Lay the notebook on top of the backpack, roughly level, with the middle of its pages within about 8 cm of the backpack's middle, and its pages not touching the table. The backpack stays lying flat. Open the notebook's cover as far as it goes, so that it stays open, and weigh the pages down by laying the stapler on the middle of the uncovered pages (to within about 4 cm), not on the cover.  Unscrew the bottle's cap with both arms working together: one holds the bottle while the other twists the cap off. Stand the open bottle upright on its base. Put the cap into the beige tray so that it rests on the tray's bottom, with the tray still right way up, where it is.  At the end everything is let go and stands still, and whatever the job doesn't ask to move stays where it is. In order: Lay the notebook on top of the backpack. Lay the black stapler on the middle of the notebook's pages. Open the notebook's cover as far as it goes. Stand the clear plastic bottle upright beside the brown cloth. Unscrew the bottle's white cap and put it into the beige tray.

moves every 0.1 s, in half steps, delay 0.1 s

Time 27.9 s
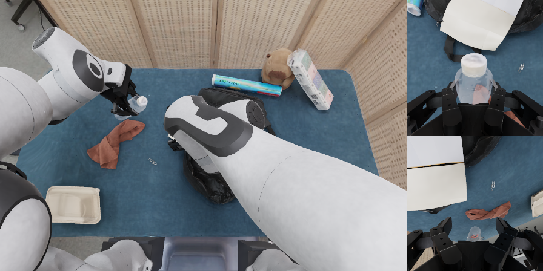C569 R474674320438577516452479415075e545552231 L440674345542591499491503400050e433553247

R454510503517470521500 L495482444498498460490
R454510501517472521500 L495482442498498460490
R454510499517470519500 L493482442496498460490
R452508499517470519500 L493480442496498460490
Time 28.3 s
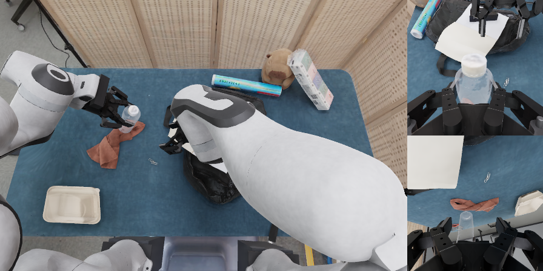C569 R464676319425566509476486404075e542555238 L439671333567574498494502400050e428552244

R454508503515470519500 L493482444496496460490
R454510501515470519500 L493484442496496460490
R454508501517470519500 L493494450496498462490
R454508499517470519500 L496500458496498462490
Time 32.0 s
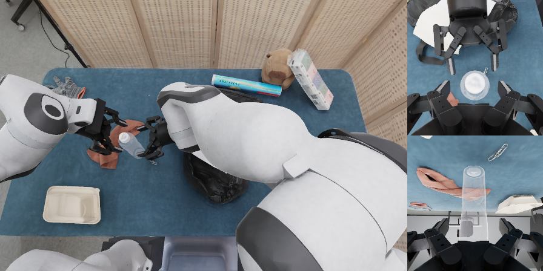C569 R439685317414550494507499400085e532566255 L434673318544590499497500400080e422549221

R476516501 L500498496502498532500
R482512501 L500498496501500524500
R486510501 L498498498499500520500
R488508501 L498498500499498518500
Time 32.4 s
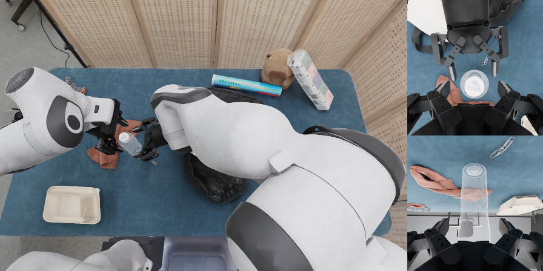C569 R436687317414550494507499400085e530568257 L434672317526597499497500400080e423549216

R486510501 L500498498501498518500
R486510501 L502498498501500518500
R490508501 L500498498501500514500
R494504500 L498496500501498522500
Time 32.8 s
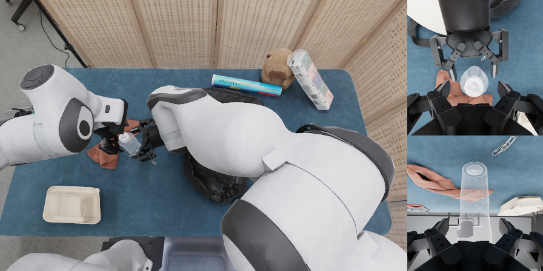C569 R433689317414550494507499400085e529569258 L435672317514599499497500400080e425549215

L498494500502498532500
L502496500501500524500
L502500498500500508500
L492502498
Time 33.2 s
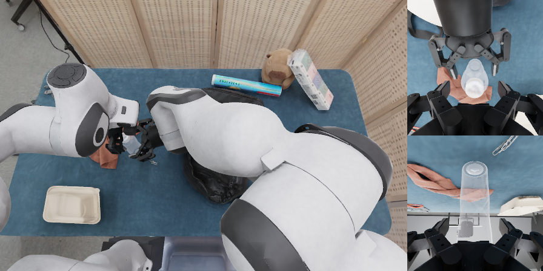C569 R433689317414550494507499400085e529569258 L435671317500600500498500400080e427549214

hold
L504500502
hold
hold
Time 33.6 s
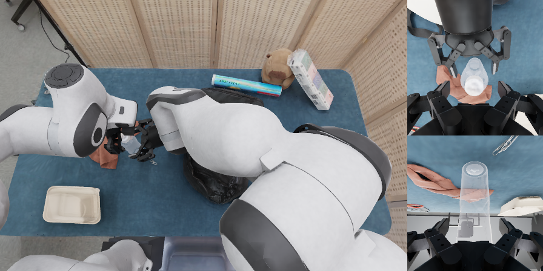C569 R433689317414550494507500400085e529569258 L434671317500600500498500400080e427549214

hold
R500500500500500500460 L500500500500500500460
R500500500500500500460 L500500500500500500460
R500500500500500500460 L500500500500500500460
R500502500500500500460 L500500500500500500460
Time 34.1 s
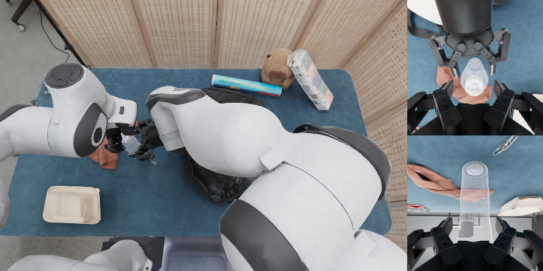C569 R433689317414550494507500400064e529569258 L434671317500600500498500400059e427549214

R500502500500500500460 L500500500500500500460
R500500500500500500460 L500500500500500500460
R498500500500500500460 L500500500500500500460
R500500500500500500460 L500502498498500500469
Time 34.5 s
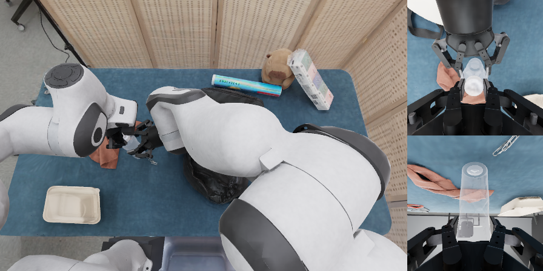C569 R433689317414550494507500400050e528570258 L434671317500600501498501400029e427549214

R500500500500500500460 L500502498498452500470
L500500498498404500470
L500500498500390500470
L502500498500390500490
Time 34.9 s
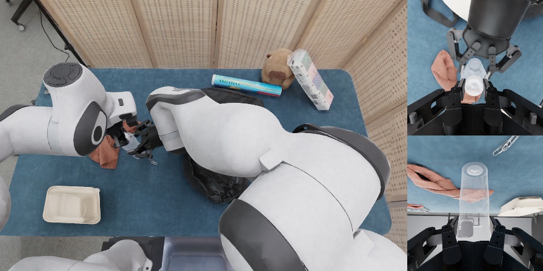C569 R433689317414550494507500400050e528570258 L434671317500600500552500415029e429549214

L502498498500392500490
L502498498500392502490
L502498498498392502490
L502498498498390500490
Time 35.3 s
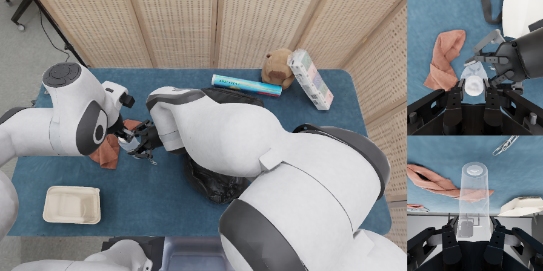C569 R433689317414550494507500400050e528570258 L434670317500600500598500479029e432549214

L502498496500390500490
L502502496500390502490
L504500496500438502490
L502494496500484500490
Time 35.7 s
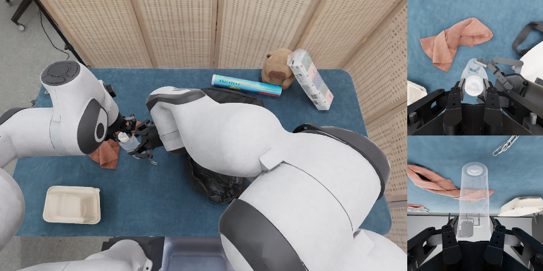C569 R433689317414550494507500400050e528570258 L434669317499600500589500546029e434549213

L502488496
L502486496
L502490496
L502498498
